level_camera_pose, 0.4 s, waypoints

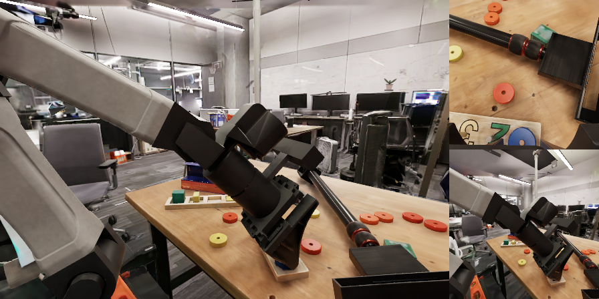R 89 244 320, 68 71 18, 26 -1 -97, 47. Camera 276, -1 21 98, 100 3 0
R522561330568571518526499403047

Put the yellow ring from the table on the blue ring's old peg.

R520557331568570520530499405047
